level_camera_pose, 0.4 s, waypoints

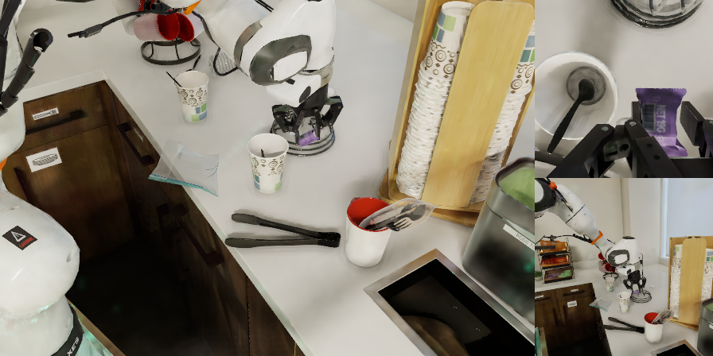R 80 625 845, 5 97 23, 99 -8 13, 41. Camera 768, 0 66 75, 100 0 0
R520656461505597523599492513041

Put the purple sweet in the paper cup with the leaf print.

R506646462505600492596497528001
